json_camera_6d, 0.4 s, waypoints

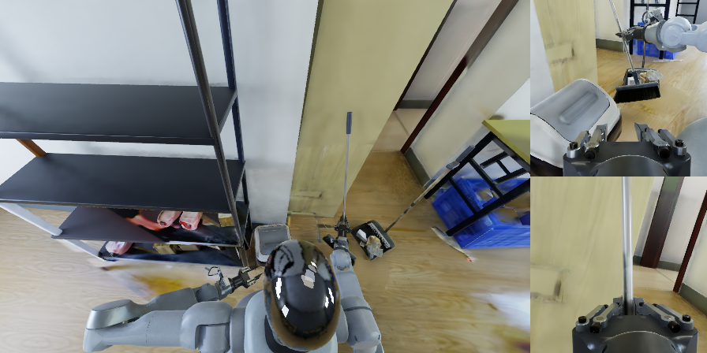R 487 242 1237, 33 -63 70, 92 6 -38, 12. L -26 497 1058, 78 -11 62, 53 64 -55, 38. Camera 1491, -1 -65 -76
{"right": {"position": [0.487, 0.242, 1.237], "rotation": [-0.201, -0.773, -0.602, 0.921, 0.059, -0.384], "gripper": 0.012}, "left": {"position": [-0.026, 0.497, 1.058], "rotation": [0.339, -0.757, -0.558, 0.532, 0.644, -0.550], "gripper": 0.038}}

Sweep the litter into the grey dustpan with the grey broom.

{"right": {"position": [0.485, 0.239, 1.235], "rotation": [-0.207, -0.767, -0.607, 0.921, 0.055, -0.385], "gripper": 0.000}, "left": {"position": [-0.026, 0.496, 1.058], "rotation": [0.339, -0.757, -0.558, 0.532, 0.643, -0.550], "gripper": 0.039}}
